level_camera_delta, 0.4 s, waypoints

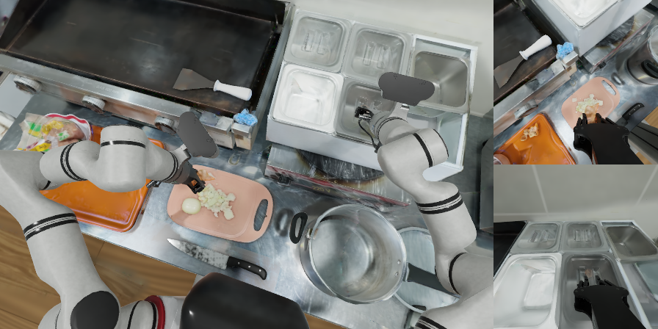R 323 613 387, 19 71 68, 96 0 -27, 23. L -127 656 216, 13 97 21, 55 11 -83, 29. Camera 901, 0 93 36, 100 0 0

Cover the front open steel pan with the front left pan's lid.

R500494498500500499501 L520500495499499498493
